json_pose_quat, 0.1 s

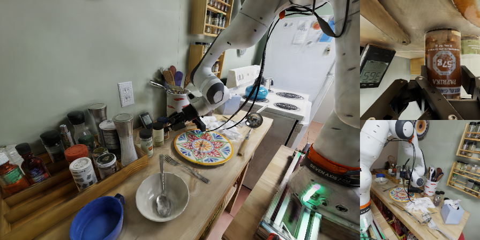R 554 198 60, 41 78 -47, -88 47 3, 48. Camera 88 566 408, 63 -63 -46, -69 -72 4
{"arm": {"position": [0.554, 0.198, 0.060], "rotation": [0.435, -0.434, 0.740, 0.274], "gripper": 0.048}}

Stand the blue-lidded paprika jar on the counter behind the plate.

{"arm": {"position": [0.555, 0.197, 0.058], "rotation": [0.449, -0.434, 0.734, 0.267], "gripper": 0.008}}
